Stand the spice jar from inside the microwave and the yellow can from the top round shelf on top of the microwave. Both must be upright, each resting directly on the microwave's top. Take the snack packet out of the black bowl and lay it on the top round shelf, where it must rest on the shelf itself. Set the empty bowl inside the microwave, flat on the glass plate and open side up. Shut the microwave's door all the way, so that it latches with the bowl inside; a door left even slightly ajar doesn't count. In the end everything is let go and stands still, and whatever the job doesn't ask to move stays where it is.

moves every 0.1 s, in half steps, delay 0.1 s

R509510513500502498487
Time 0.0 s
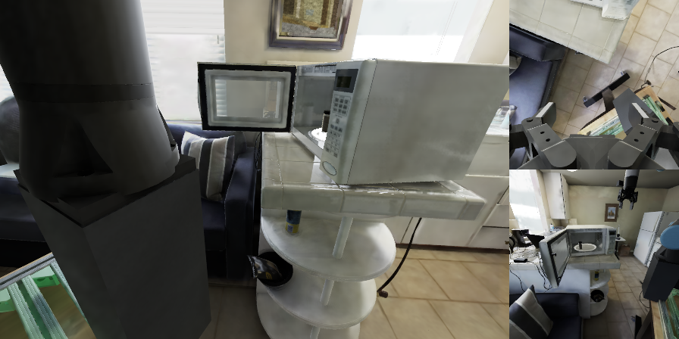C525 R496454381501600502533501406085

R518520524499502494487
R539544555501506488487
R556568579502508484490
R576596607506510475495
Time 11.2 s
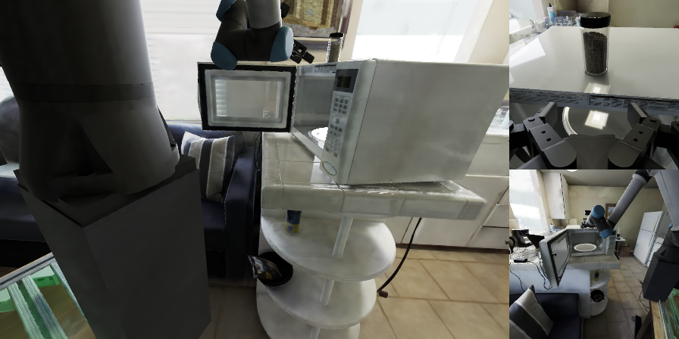C525 R541492447588542525526502404083

R347668456508462501500
R349674454508462503500
R351676452509462505500
R355680451509462509500
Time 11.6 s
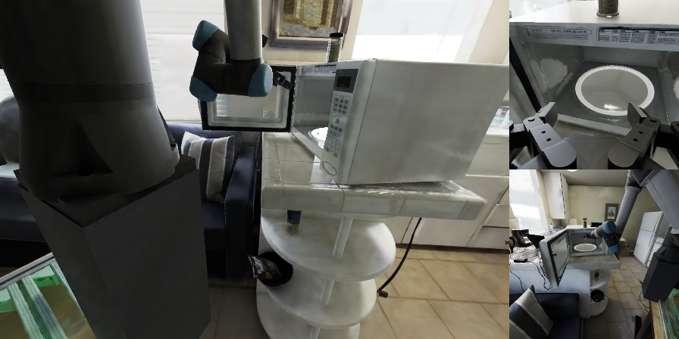C525 R523512442582541539541505409083

R359682449507462513500
R365686448507464515500
R371690448506464518500
R384698445504462518500
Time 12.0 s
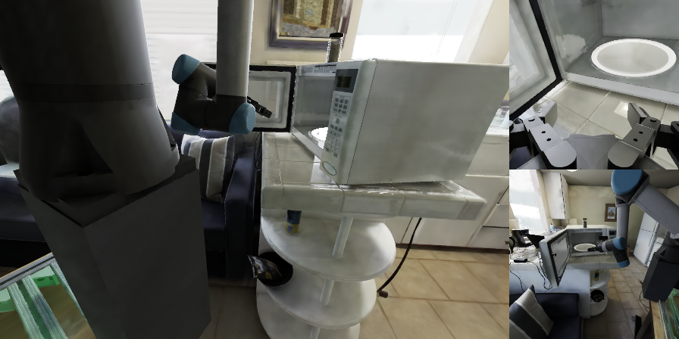C525 R507534436573543553554510417083

R396704441502458518500
R418706439497454514500
R438708439495452513500
R466704441495450507500
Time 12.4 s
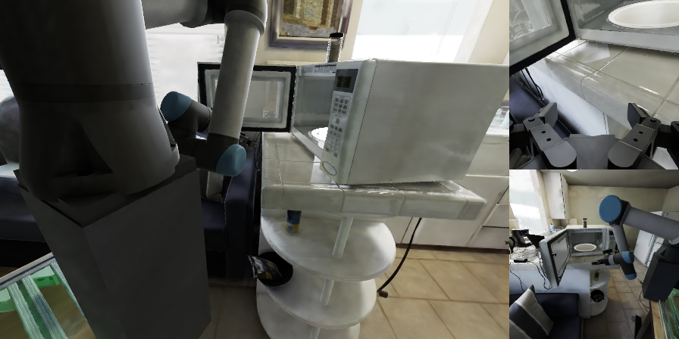C525 R494559430560547565567515427083

R488700441494448503500
R507684447500452496500
R518670454505454489500
R525642466515464485500
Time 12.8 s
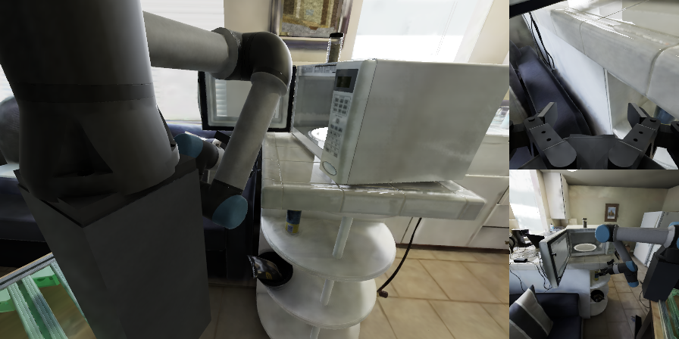C525 R493583423545550575580515442083

R528620473520472480500
R531594483526480479500
R531576491528486477500
R534562495530492477500
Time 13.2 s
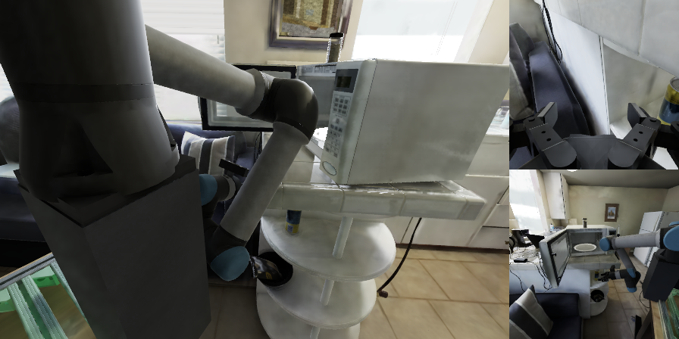C525 R496598420537541583588513454083

R536552497530496477500
R544548494530500477500
R549546491528504477500
R565546482526508477500
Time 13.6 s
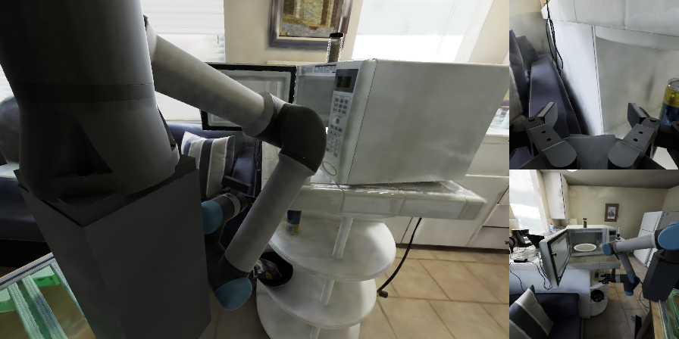C525 R500605420539526588590510458083

R578548473524512480500
R597550459518518480500
R610550448512522483500
R615548443505526486500
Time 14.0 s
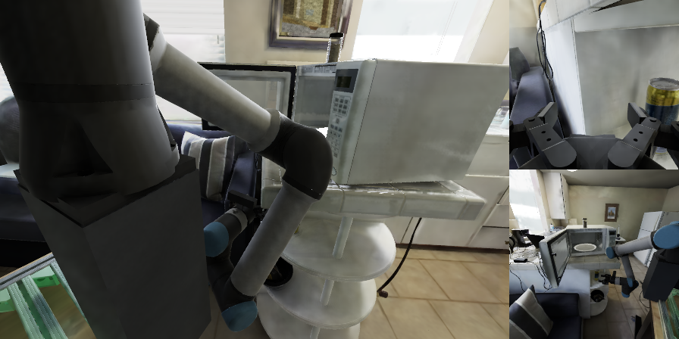C525 R509611417545514588589506454083

R617544443501526488500
R608538452499524492500
R601534460497522494500
R586528474498518496500
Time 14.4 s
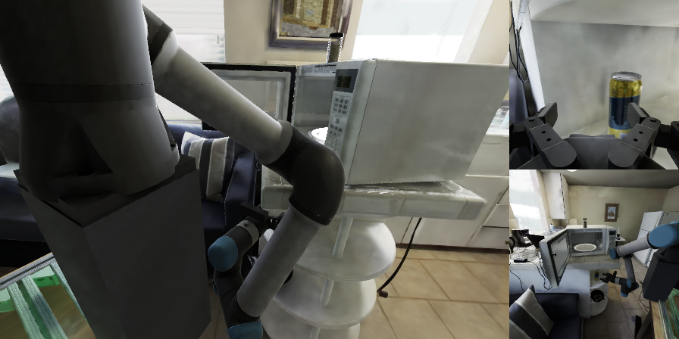C525 R523616410554510583584502445083

R575522483498514496500
R553516491498510498500
R534510495498506498500
R520506498
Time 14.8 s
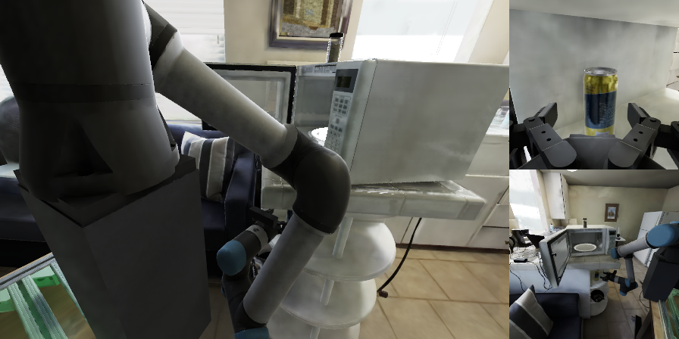C525 R532619408559510580580501440083

R510504499
R506502499
R504502500
hold
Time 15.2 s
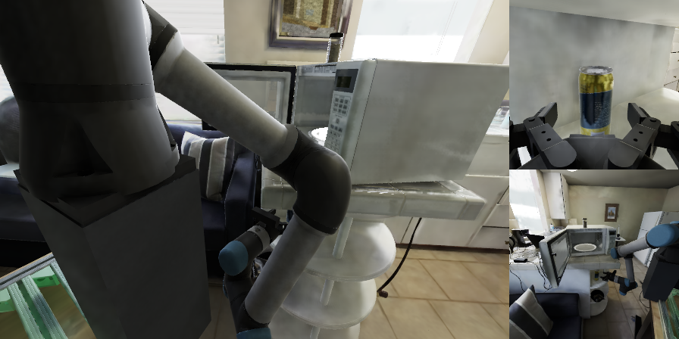C525 R533619408560510579580500439083

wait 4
R511500513
R522502524
R542504546
R560504567
R563502572
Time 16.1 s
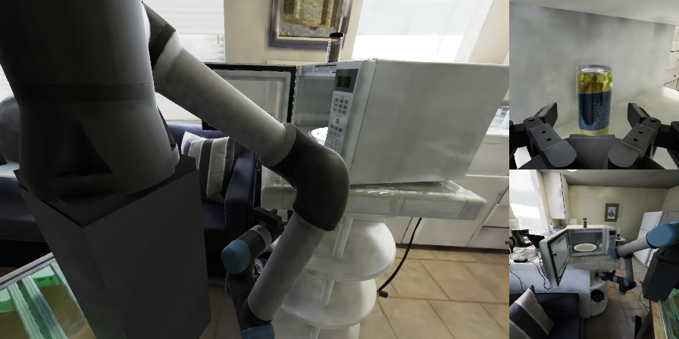C525 R536620410561510579579500439083

R559502571
R550500564
R543498554
R532496539
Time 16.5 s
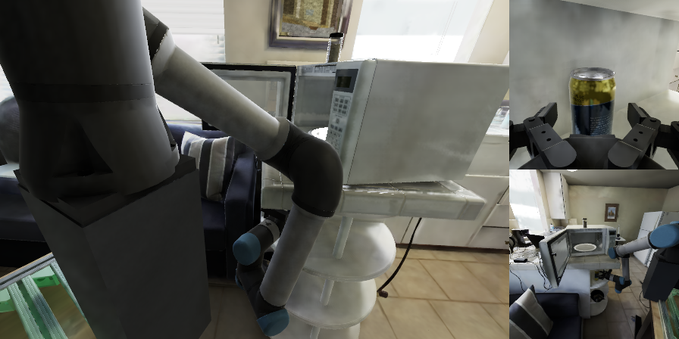C525 R543621418561511579579500439083

R521494526
R514494517502500500460
R507494511502500500460
R505494508502500500460
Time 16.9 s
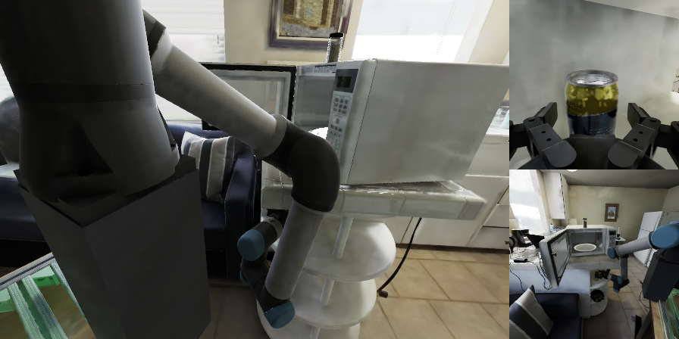C525 R545621421561511579579500439083

R505494506
R504494504500500498460
R502496504500500498460
R502496502500500498460
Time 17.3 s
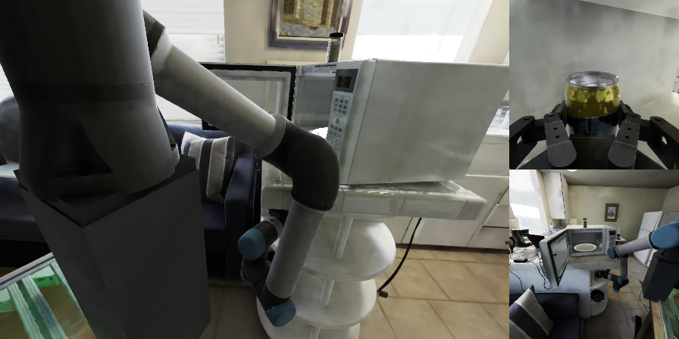C525 R546621422561510579579500439054

R500498500500500500460
R500498500500500500460
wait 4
R491494495
R485486491
R463478487504496500490
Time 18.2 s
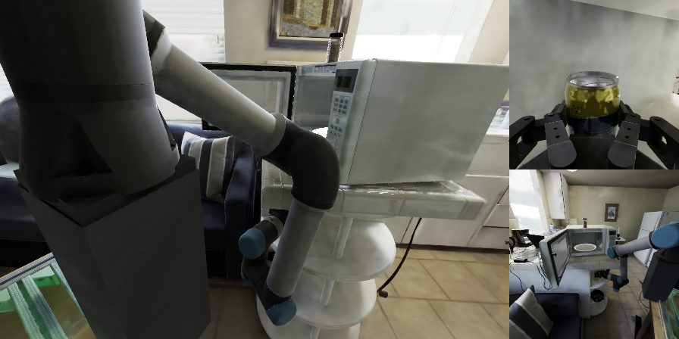C525 R546620422561510579579500439054

R442470485508492501490
R412466486512486501490
R390464486516480502490
R366466488520476504490
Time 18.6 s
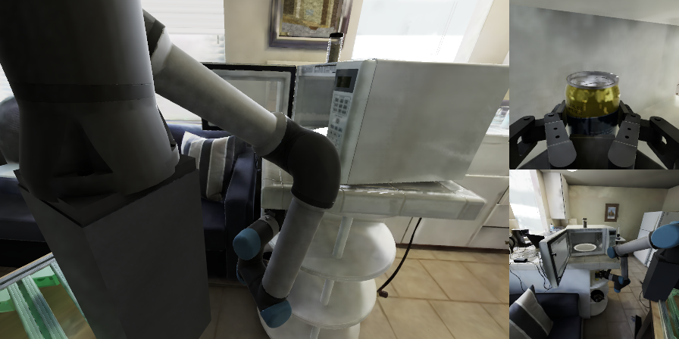C525 R540617420558508581581502441054

R348470488523472506490
R342470491519472508490
R343468493513474511490
R357464495503478516490
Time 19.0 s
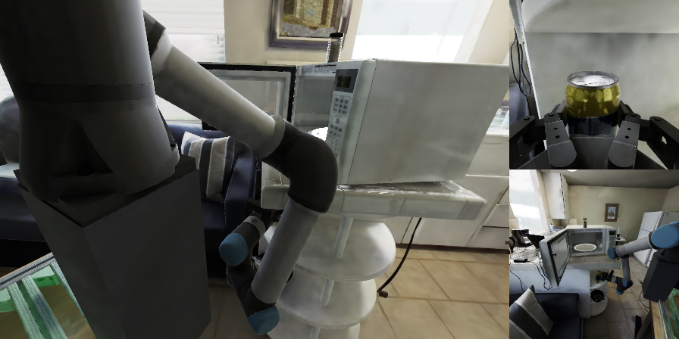C525 R523612419550501587587508451054

R369460496496482518490
R391456498488486521490
R408452501484490522490
R426450503478492522490
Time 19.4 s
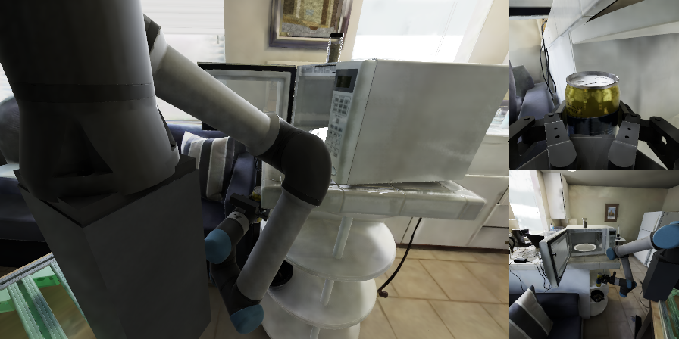C525 R508608419542505591589514458054

R438448506472496523490
R450446507468498523490
R459446508466500523490
R465444507464502521490
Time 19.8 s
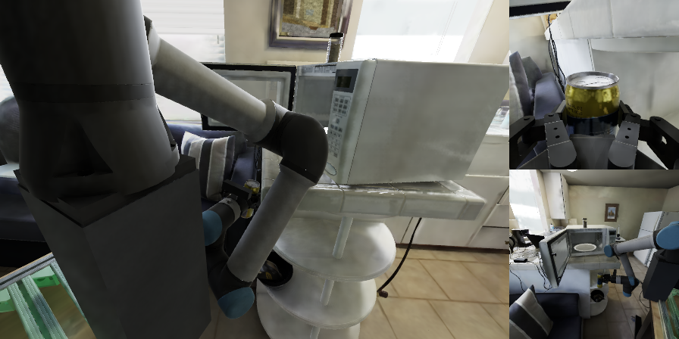C525 R500601420539518590589518458054

R467440507464504521490
R469424507462508522490
R467408507462510522490
R469376507469516517490
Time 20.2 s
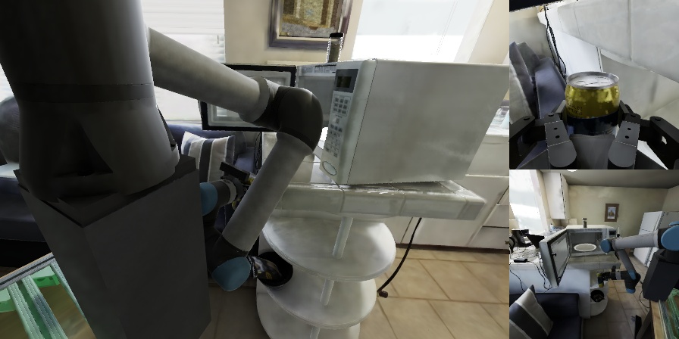C525 R496594421538535586587519454054

R471346507477520512490
R480316504494526501490
R488294503507530489490
R510280501516532480490
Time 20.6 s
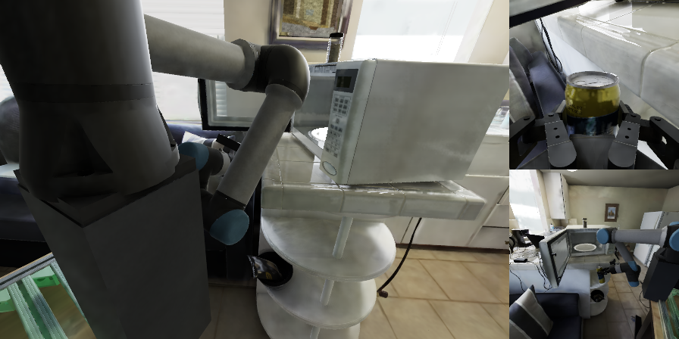C525 R493577422543545579582519445054

R530272499522532476490
R558274497520532474490
R580278497518530474490
R600286495512528477490
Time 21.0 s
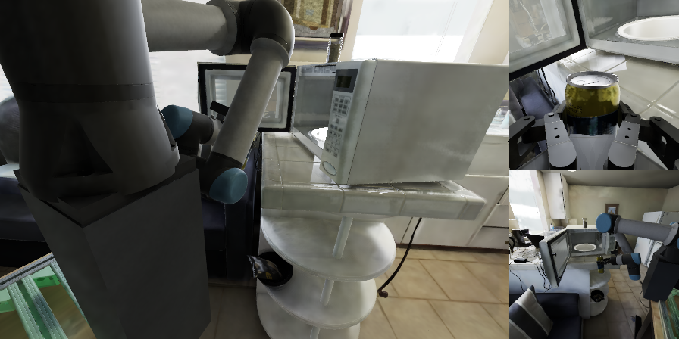C525 R496550422556535575575516436054

R616294495508526479490
R622296493506524481490
R623298488504524482490
R617294485504522482490
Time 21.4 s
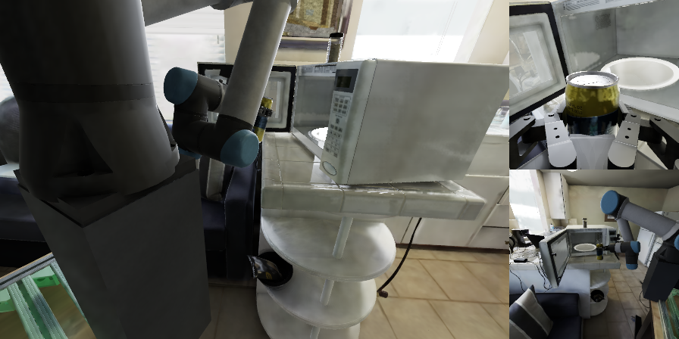C525 R509524422567526570569512429054

R609290482504522480490
R598284479504520478490
R588280478506520475490
R588282476506520475490
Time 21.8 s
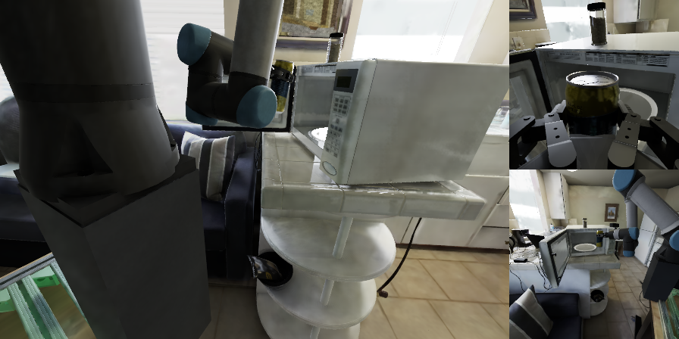C525 R523499421575518564563508423054

R588284474506520475490
R594310475502520478490
R600332477502518482490
R607368480499518486490
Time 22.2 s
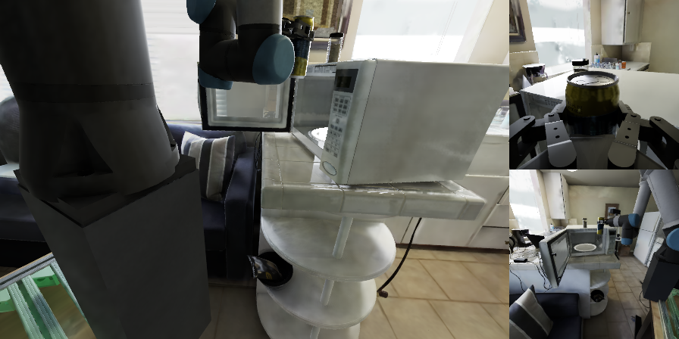C525 R533474418581509558558503418054

R613396483499516492490
R623426486498516496490
R634450490496516500490
R646474492496514504490
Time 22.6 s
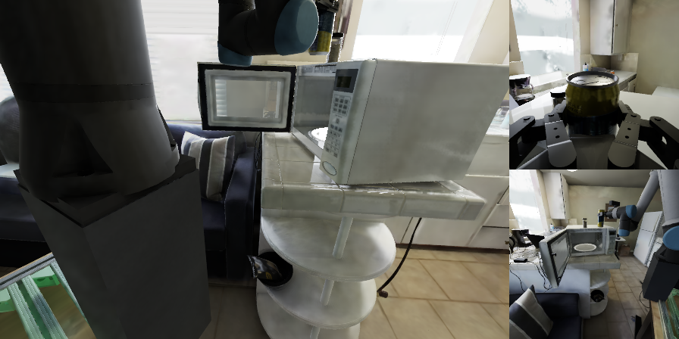C525 R546461416585506552552501414054

R656492493495514507490
R644512497497512506490
R629528500496510504490
R597538503498508504490
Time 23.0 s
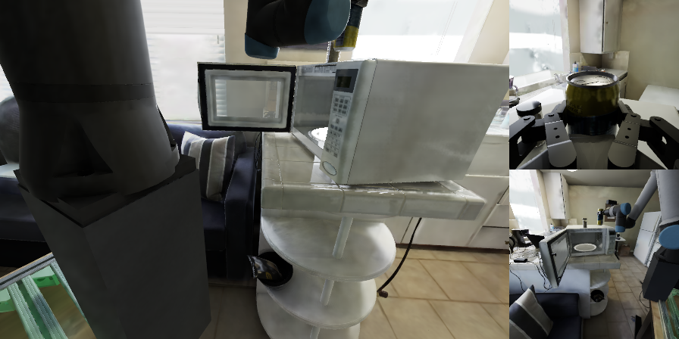C525 R563459415588508546547500412054

R571542505
R545536506
R527526506
R516516504
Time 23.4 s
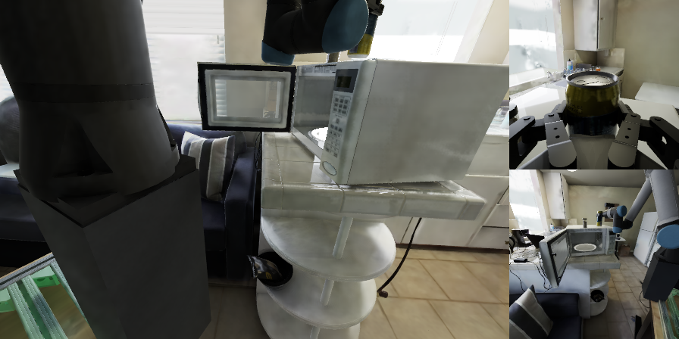C525 R573463415589510544544500410054

R510510503
R506506501
R504504502
hold
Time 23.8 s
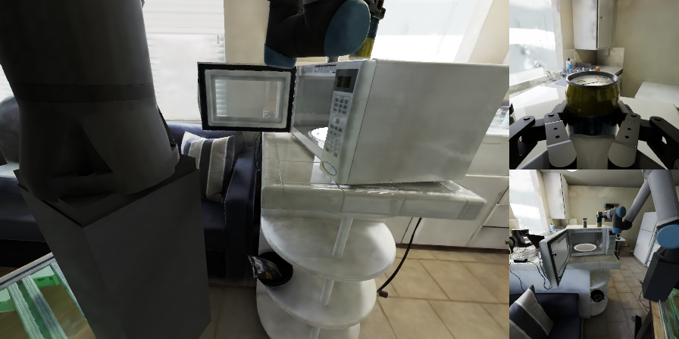C525 R574464415589510544544500410054

hold
hold
hold
hold
R500500500498500500529
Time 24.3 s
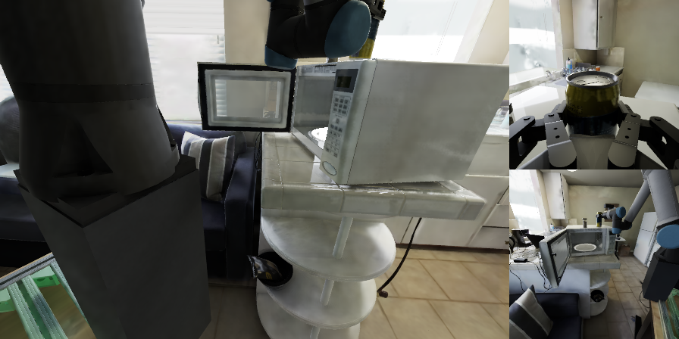C525 R574464415589510544544500410054

R500500500498500500529
R500500500500500500529
R500498500500500500529
R485496493500500500527
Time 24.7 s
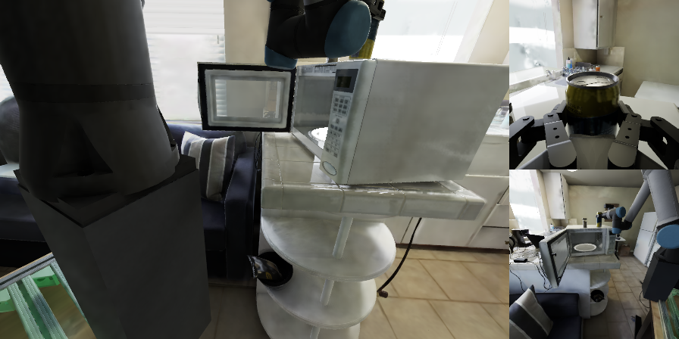C525 R574465415589510544544500410062

R473496486500500500513
R454496476
R437496468
R433496468
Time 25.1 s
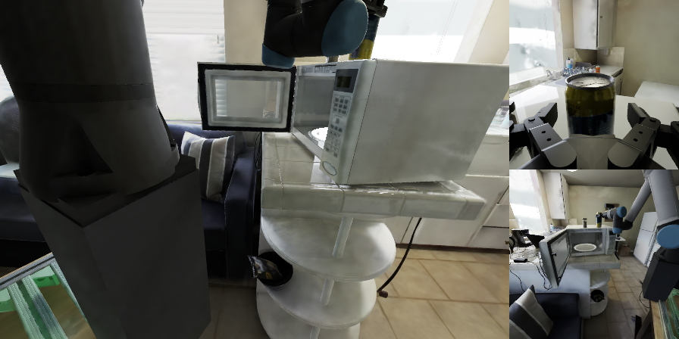C525 R572464414589510544544500410082

R433498468
R427518475502502504460
R424536481507502509460
R407576493512506519460
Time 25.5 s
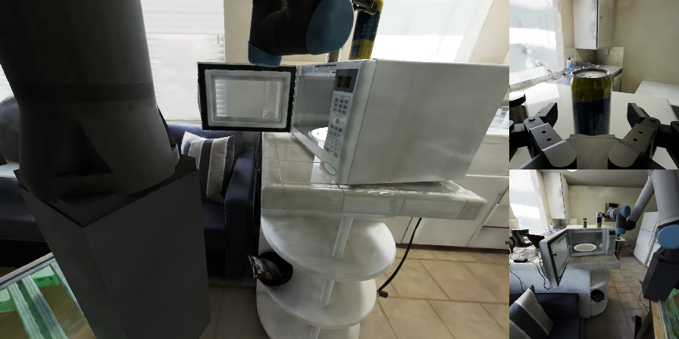C525 R564464411589510544544500410082

R392608502519508526490
R377644512523512534468
R367668518526514540482
R364684523528516544495
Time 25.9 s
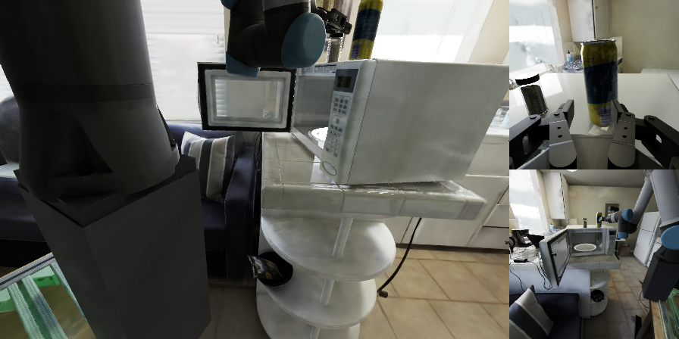C525 R552475411589516542541511409043

R362694525530518545500
R362700525530518545500
R362702523532520545500
R365706521532520543500
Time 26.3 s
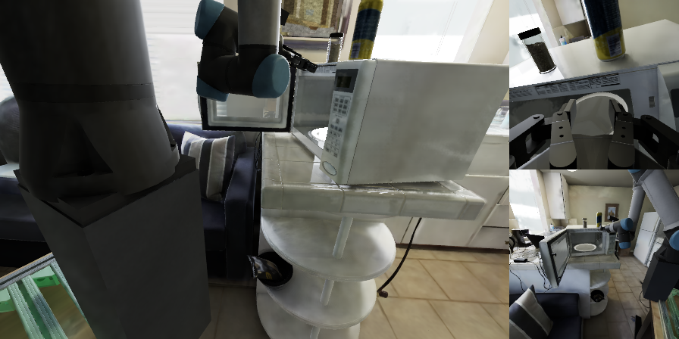C525 R536497414588527539531529409040

R367706518532522543500
R371708514532522541500
R372710510532522539500
R376712506532522539500
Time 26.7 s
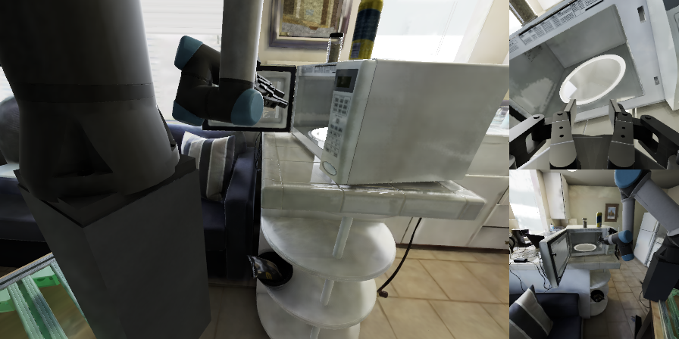C525 R520521417585538536516546413040

R380714501532522537500
R385718497531524535500
R391720494531524535500
R401724491531526531500
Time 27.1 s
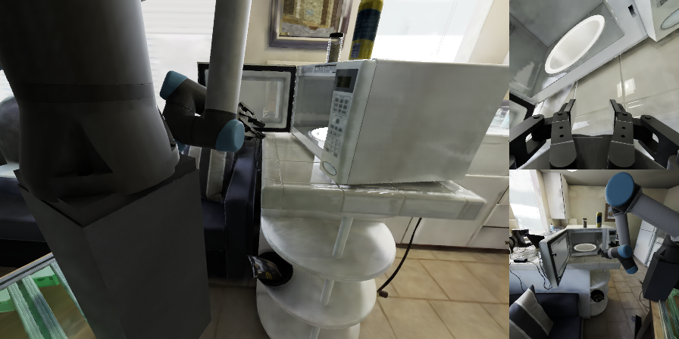C525 R506546418582546534500559419040

R411728488531526531500
R422732485531528527500
R432736482530528525500
R446738481530530523500
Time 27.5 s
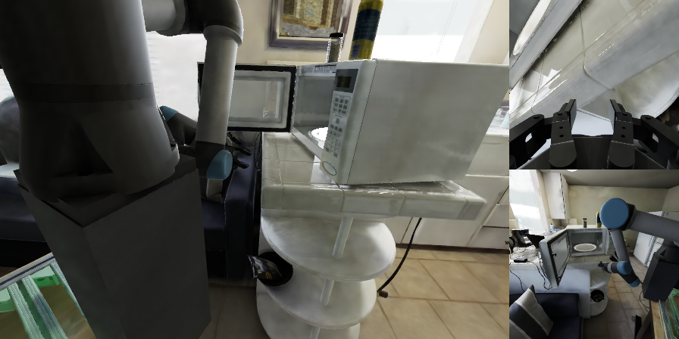C525 R495573418579552532484568429040

R456740480530530521500
R464742479532532519500
R472742481532534519500
R478742484534534517500
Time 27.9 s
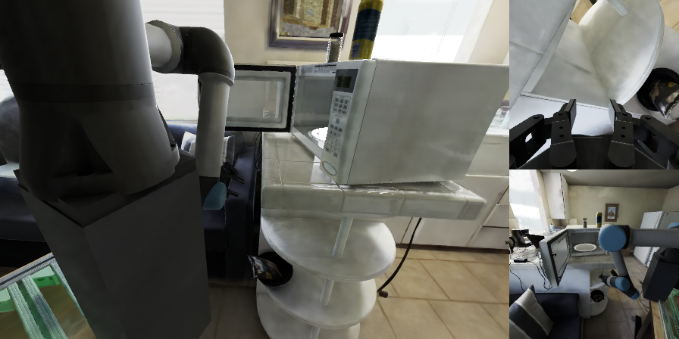C525 R489601417578555529469575442040

R483744486534536517500
R489744489536538515500
R495744490537538513500
R503742494537538513500
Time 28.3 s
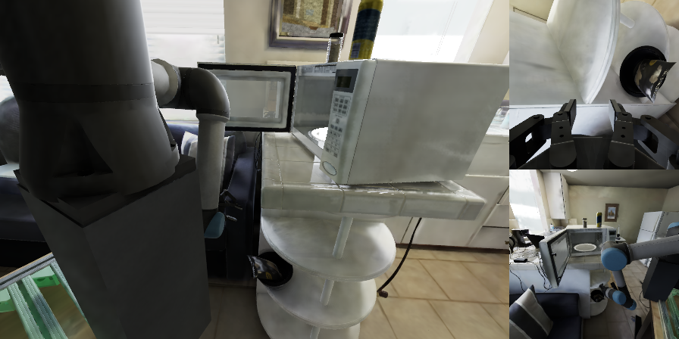C525 R487630416578557526456580459040

R510742497537536511500
R520724500531532509500
R528710501527526508500
R532668501518520504500
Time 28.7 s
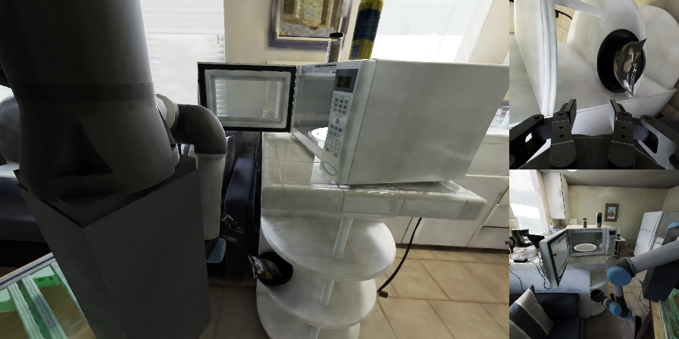C525 R488658417579556523447582479040

R534634499512512503500
R524588496506508501500
R516556495
R507532493
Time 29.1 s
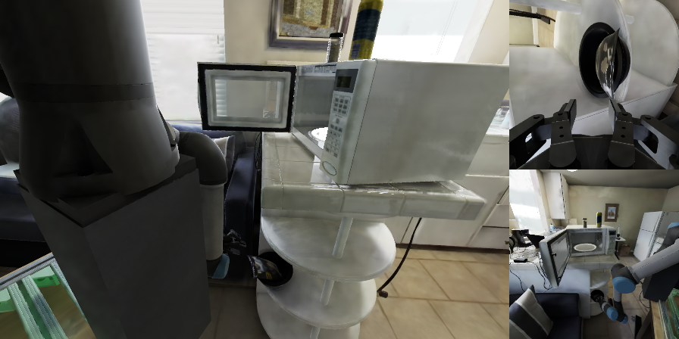C525 R492675418580556522445583488040

R503518492
R501512492
R501508490
R499506492
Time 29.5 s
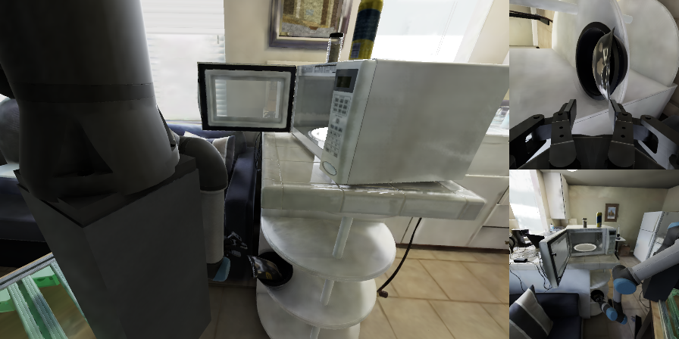C525 R493677418580556522445583488040

R499504494
R500502496
hold
hold
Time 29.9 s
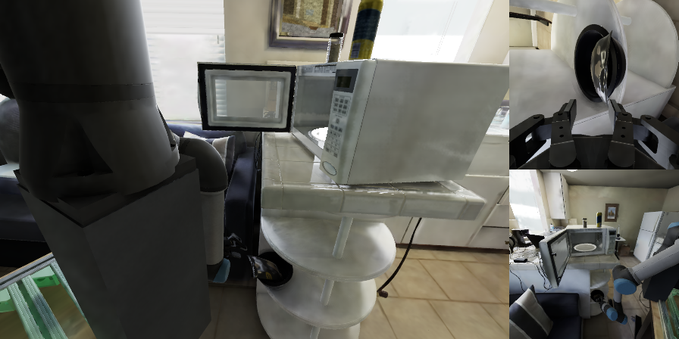C525 R493678417580556521445583488040

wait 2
R508510503
R517524506
R535548513
R550568517
R562576520498498500500
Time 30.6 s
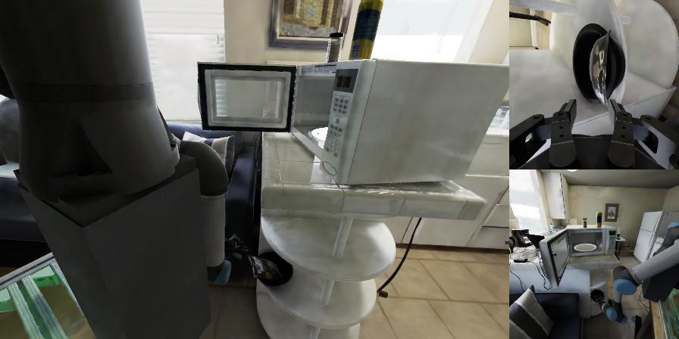C525 R495681418580556521445583488040

R566578520
R560564517
R549552513
R539538510
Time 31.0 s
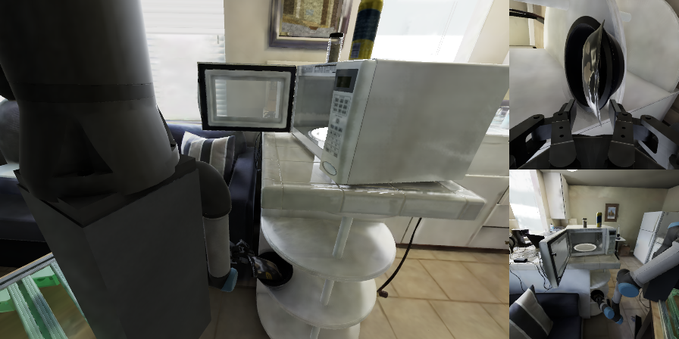C525 R502690420580557521445582487040

R531528509
R521518506
R513510505
R506506501500500500460
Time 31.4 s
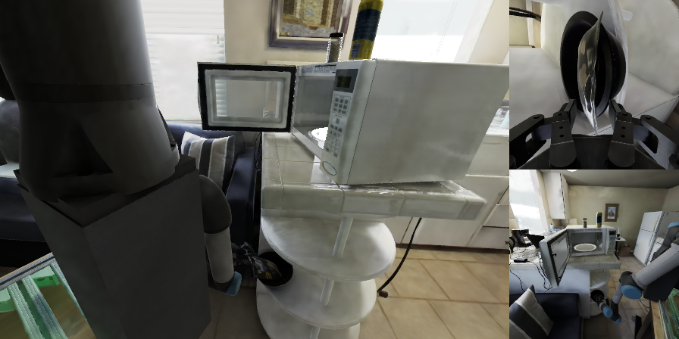C525 R506694421580557521445582487040

R504504502500500500460
R502502500500500500460
R500500500
R500500500500500500470
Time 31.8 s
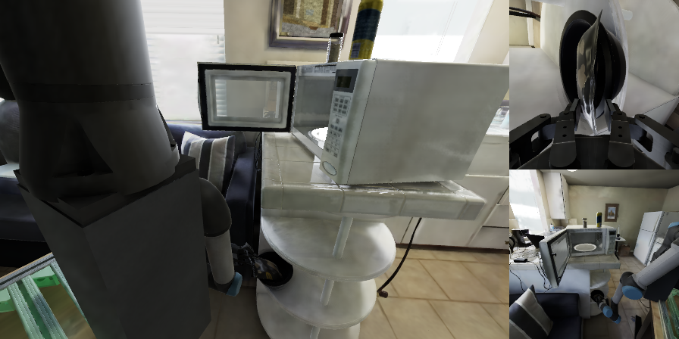C525 R507694421580557522445582487023

R500498500500500500484
R500498500500500500490
R500498500500500500490
R500498502500500500490
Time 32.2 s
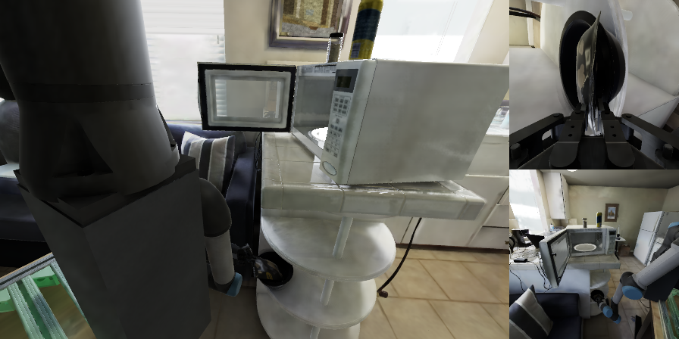C525 R507694421580557521445582487010

hold
hold
R500490504
R500482504
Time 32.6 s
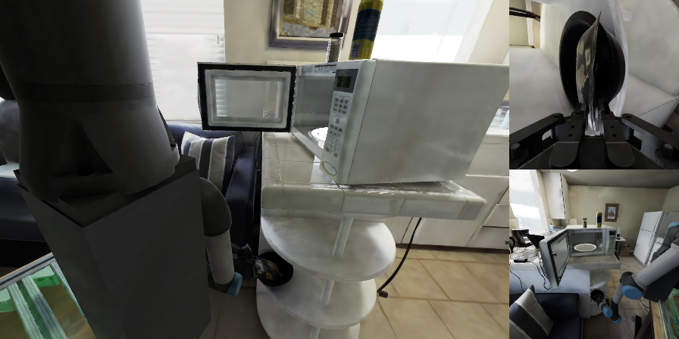C525 R507694421580557521445582487010

R500464502
R498448502
R494424501503500494490
R490406499503500490490
